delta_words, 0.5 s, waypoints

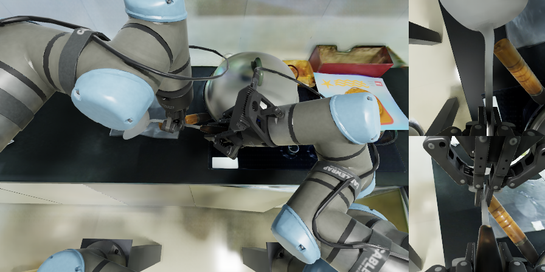R 17 465 243, -70 66 29, 29 -11 95, 29. L -64 464 265, -2 100 0, 28 0 96, 8. Camera 727, 0 90 45, 100 0 0

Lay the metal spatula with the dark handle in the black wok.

R right 0 tipaway 0 close 29 L right 1 up 1 tipaway 0 close 4
